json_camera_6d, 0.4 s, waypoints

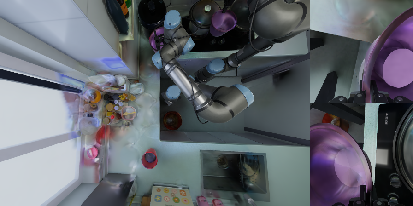R 517 -691 680, 2 50 86, 1 -86 50, 8. L 97 -418 736, 3 -9 100, -23 -97 -8, 10. Camera 1000, -9 -8 -99
{"right": {"position": [0.517, -0.691, 0.680], "rotation": [-1.000, -0.001, 0.022, 0.012, -0.864, 0.503], "gripper": 0.008}, "left": {"position": [0.097, -0.418, 0.736], "rotation": [-0.973, 0.227, 0.051, -0.230, -0.970, -0.078], "gripper": 0.010}}

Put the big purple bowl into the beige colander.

{"right": {"position": [0.517, -0.691, 0.680], "rotation": [-1.000, 0.000, 0.022, 0.011, -0.865, 0.502], "gripper": 0.000}, "left": {"position": [0.125, -0.487, 0.764], "rotation": [-0.984, -0.168, 0.055, 0.155, -0.970, -0.185], "gripper": 0.000}}
